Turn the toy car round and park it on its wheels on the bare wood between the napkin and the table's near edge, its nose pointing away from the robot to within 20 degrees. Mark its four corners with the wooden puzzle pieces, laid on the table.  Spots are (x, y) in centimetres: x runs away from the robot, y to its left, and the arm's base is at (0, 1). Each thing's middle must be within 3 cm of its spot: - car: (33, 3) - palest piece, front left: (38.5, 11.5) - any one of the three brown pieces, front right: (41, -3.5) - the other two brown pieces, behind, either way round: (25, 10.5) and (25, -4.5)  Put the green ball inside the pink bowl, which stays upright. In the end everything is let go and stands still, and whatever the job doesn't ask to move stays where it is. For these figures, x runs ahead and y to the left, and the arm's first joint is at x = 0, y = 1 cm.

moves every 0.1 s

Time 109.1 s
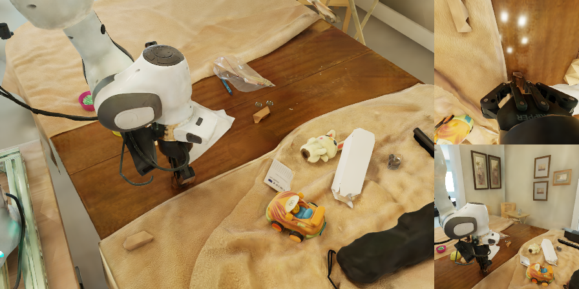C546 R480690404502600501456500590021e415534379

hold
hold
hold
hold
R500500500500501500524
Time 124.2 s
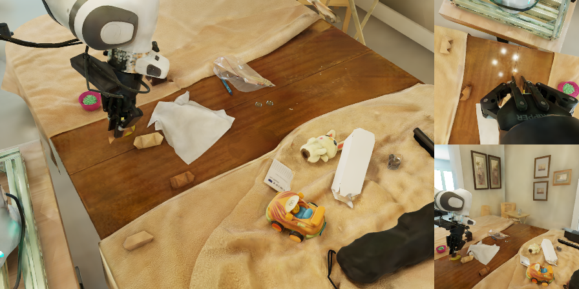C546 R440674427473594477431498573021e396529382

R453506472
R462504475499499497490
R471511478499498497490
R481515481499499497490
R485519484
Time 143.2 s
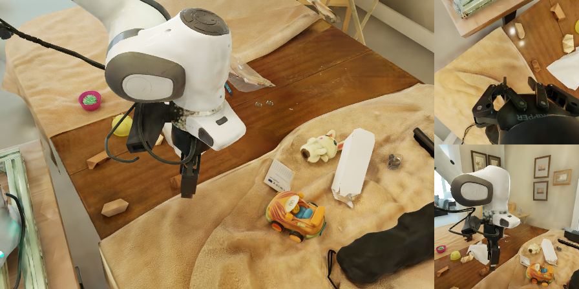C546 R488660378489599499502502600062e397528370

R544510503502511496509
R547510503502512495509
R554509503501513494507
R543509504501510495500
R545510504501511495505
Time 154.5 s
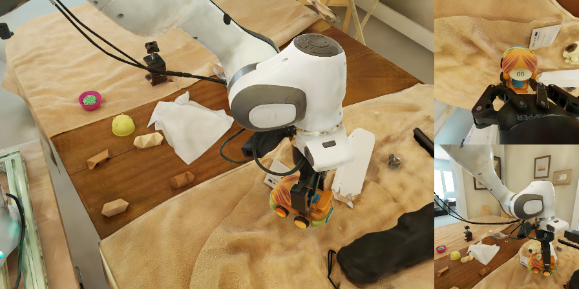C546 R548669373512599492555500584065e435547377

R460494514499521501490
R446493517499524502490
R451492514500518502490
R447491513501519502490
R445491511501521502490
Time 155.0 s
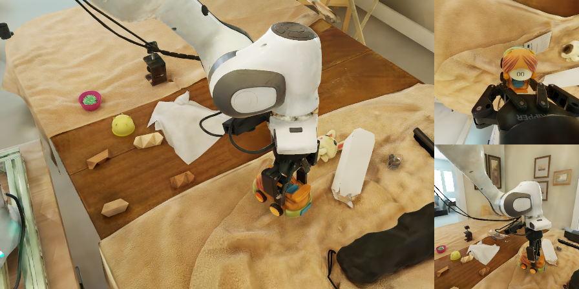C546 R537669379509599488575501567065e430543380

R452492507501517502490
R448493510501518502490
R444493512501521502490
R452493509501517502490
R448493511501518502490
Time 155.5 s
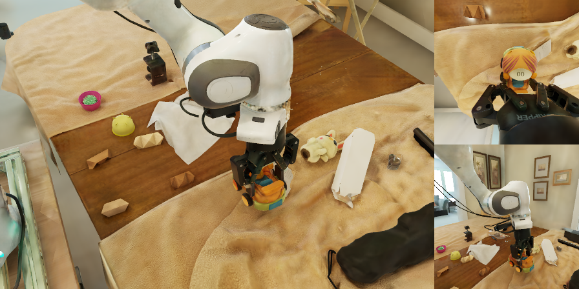C546 R525669383506599486588501547065e423538381

R445493511501520503490
R452493508501517503490
R448493510501518503490
R445492511501521502490
R453493509501517502490
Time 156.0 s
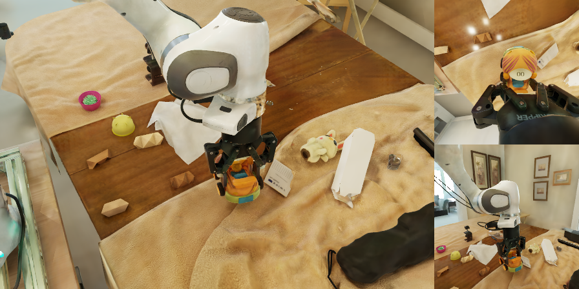C546 R512669387502599485597502524065e416535380

R449492510501518502490
R446492511501520502490
R453493508501516502490
R449493510501518502490
R446493511501520503490
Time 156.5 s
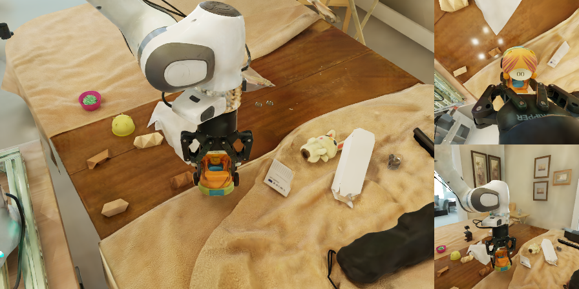C546 R499669391498599485600503501065e409532378

R453493509501516502490
R450493511502518502490
R447493513502520502490
R453493511502517502490
R450493513502518502490
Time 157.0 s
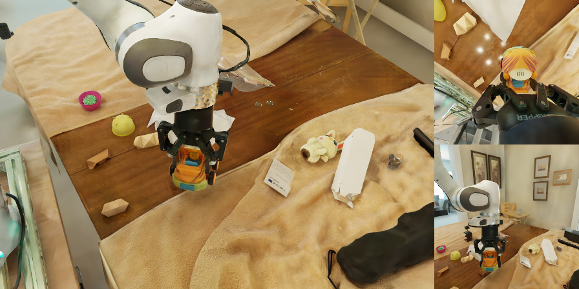C546 R487669395494599486597503477065e403529375

R446494515502521502490
R453494513503517502490
R449495515503519503490
R446496515504521503490
R454496513503517502490
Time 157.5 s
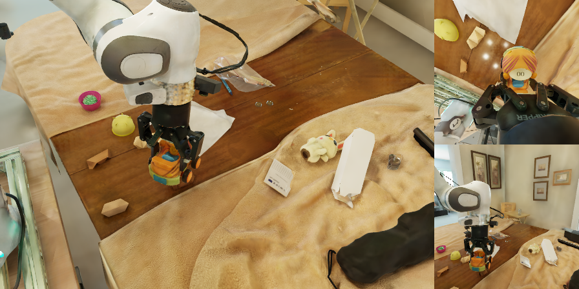C546 R474669399490599488589504455065e397528372

R451497514503519502490
R448499515503521502490
R455498513503517502490
R453502514503519501490
R452505514504521501490
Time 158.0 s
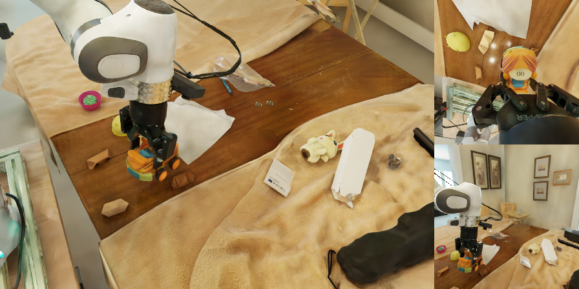C546 R461671403486599491576505435065e391527370

R459505512504518500490
R466512510504516500490e483499501
R473517507503515500490e490499510
R479519505503514500490
R484517501502511500490
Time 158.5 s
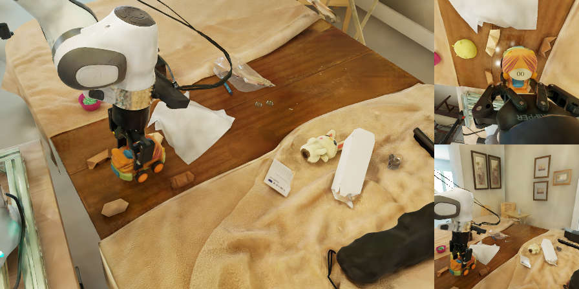C546 R452676407484599496563507423065e389527372

R489517499501508500490
R493515498501506500490
R494514498501504500490
R494511498501503500490
R494511498
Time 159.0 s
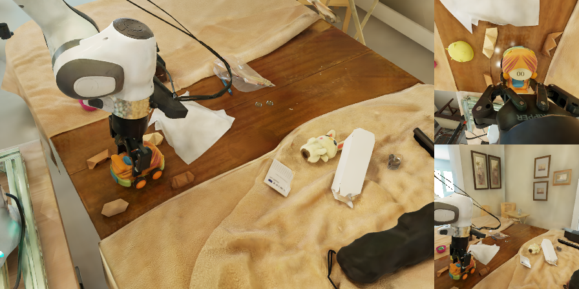C546 R451681407485599497560507420065e392527375

R494510499
R494510499
R494511499
R494508499
R494505498
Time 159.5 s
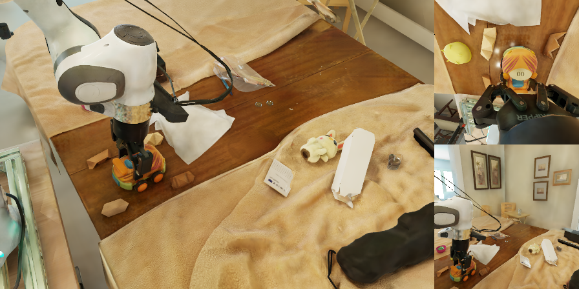C546 R452684407485599497560507420065e396528377

R493504498
R492504498
R492504498
R492504498
R492504497
R492504497
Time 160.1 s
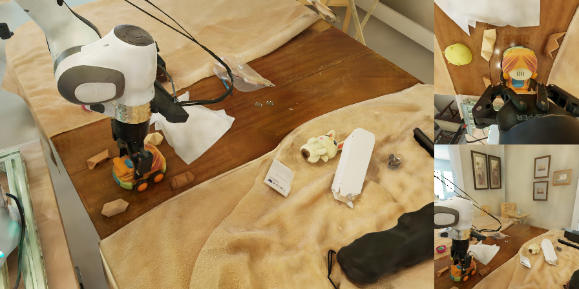C546 R452684408485599498558507419065e396528377

R492504496
R492504496500500501523
R492504496500500501523
R492504496500500501523
R493502497500500501516
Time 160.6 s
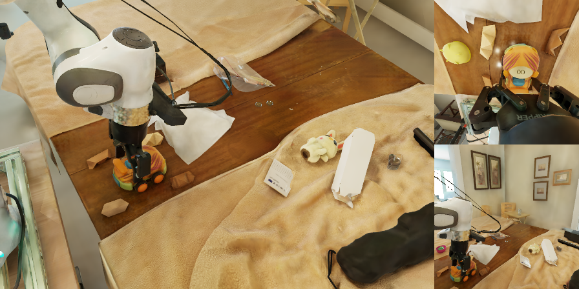C546 R450685407484599498558507419085e396528377

R497500499500500500507
R501498501
R502497501
R502497500
R502497500
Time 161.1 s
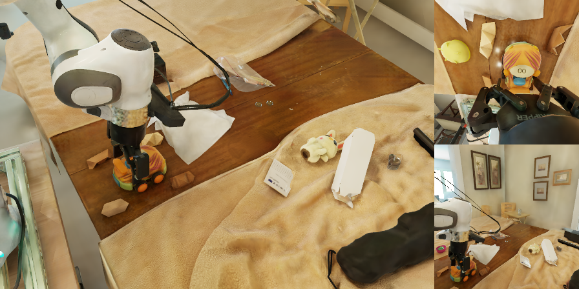C546 R449686407484599498558507419088e396528377

R501497500
R501497501
R501497501
R500485500
R500473500
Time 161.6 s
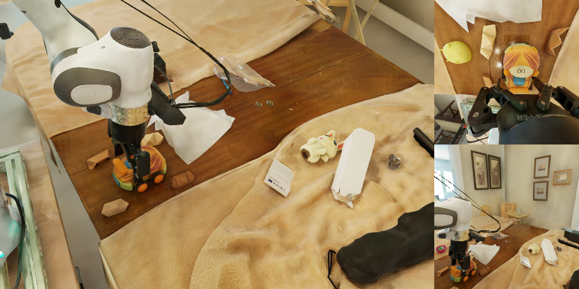C546 R450684407485599498558507419088e393528376

R499455499500497501500
R499441499500494501500
R501433500501492500500
R502429500501490500500
R503438501500491500500e443506493
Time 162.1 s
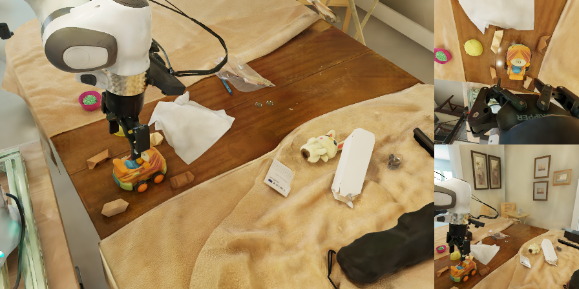C546 R451664408485599497564508423088e375527371

R505448501500492500500e457506501
R503468500500495501500
R501484499500497502500
R500495499500498503500
R499499499500499503500
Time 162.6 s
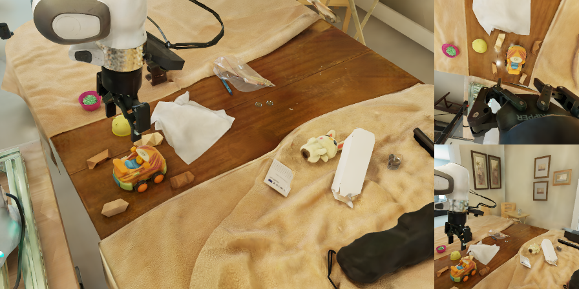C546 R452654408487599497568507427088e364529371

hold
hold
R501500502
R501500502
R501501502
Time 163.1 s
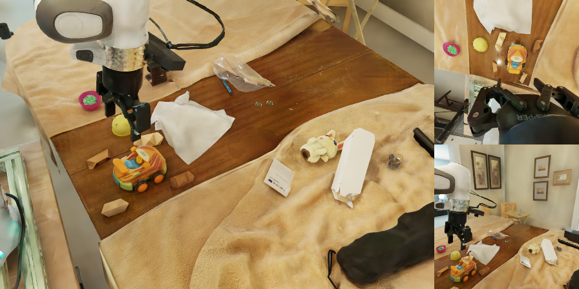C546 R452653408485599497568508427088e365529371

hold
hold
hold
hold
hold
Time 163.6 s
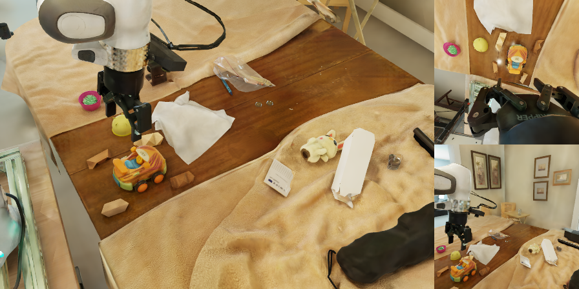C546 R452654408484599497568508427088e366528371

hold
hold
hold
hold
hold
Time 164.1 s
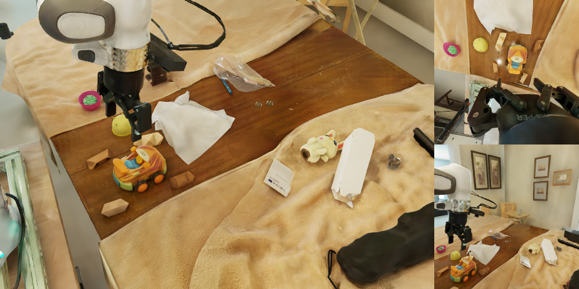C546 R452654408484599497568508427088e366528371

hold
hold
hold
hold
hold
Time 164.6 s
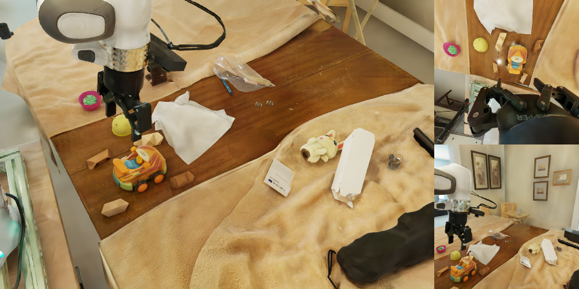C546 R452654408484599497568508427088e366528371

done
